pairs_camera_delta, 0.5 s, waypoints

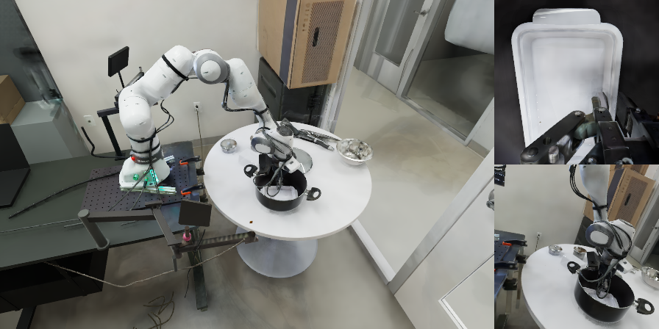R 158 112 1365, 0 74 67, 3 -67 74, 12. Camera 1022, 0 -74 -67

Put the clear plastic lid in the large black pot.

position x=+0 y=+1 z=+1 rotation rx=+0.0 ry=-0.2 rz=+0.0 grip=+19
